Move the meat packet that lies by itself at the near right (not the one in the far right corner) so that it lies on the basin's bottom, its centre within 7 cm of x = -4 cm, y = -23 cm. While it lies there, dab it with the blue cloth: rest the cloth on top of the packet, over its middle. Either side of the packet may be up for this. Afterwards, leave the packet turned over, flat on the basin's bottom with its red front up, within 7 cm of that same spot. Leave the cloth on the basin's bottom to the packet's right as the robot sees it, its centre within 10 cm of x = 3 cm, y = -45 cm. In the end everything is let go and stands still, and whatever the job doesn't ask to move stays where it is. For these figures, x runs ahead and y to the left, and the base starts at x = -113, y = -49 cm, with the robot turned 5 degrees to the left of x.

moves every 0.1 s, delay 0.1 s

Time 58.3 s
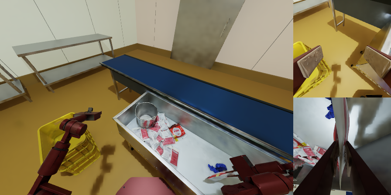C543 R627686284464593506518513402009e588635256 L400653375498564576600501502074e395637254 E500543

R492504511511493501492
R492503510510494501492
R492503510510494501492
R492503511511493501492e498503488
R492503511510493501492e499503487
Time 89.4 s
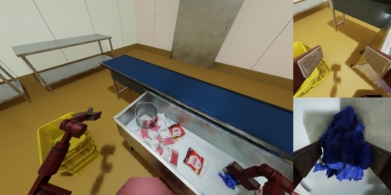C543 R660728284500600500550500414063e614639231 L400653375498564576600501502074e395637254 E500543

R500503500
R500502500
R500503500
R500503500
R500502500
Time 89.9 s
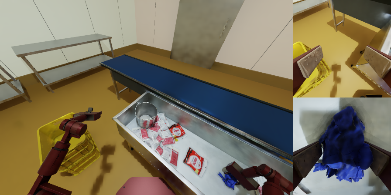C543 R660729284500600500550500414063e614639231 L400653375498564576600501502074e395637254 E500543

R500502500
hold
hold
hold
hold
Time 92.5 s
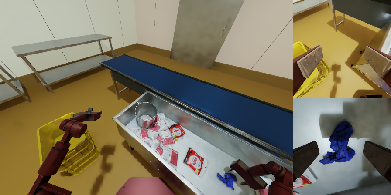C543 R661715284500600500551500414074e615639229 L400653375498564576600501502074e395637254 E500543

R501488500
R501487501
R502487501
R503487501
R502487501
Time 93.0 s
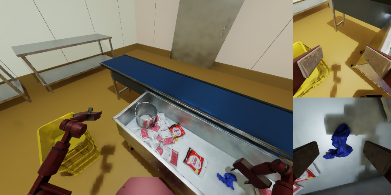C543 R662708284500600499551499414074e616638229 L400653375498564576600501502074e395637254 E500543

R502487501
R502487502
R502487502
R501492501
R501492500
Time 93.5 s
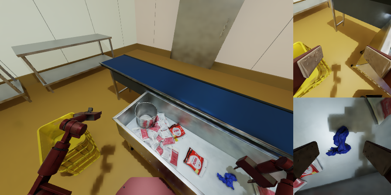C543 R663702285500600499551499414074e618638230 L400653375498564576600501502074e395637254 E500543

R502488501
R503487502
R502486501
R502486501
R503487501
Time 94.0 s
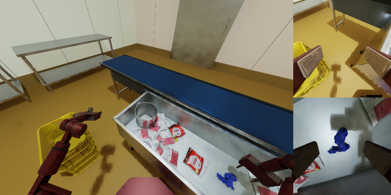C543 R664695286500600499551499414074e620637231 L400653375498564576600501502074e395637254 E500543

R502487502
R501492501
R501498500
hold
hold
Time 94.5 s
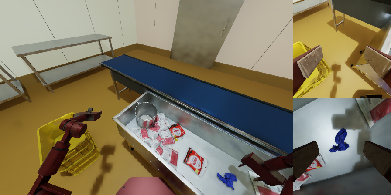C543 R665691286500600499551499414074e622637232 L400653375498564576600501502074e395637254 E500543

hold
hold
hold
hold
hold
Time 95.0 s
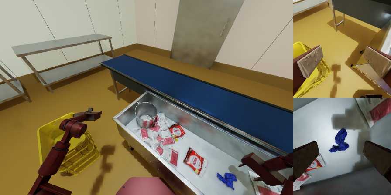C543 R665691286500600499551499414074e622637232 L400653375498564576600501502074e395637254 E500543

hold
hold
hold
hold
hold
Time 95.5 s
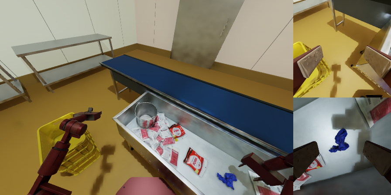C543 R665691286500600499551499414074e622637232 L400653375498564576600501502074e395637254 E500543

done
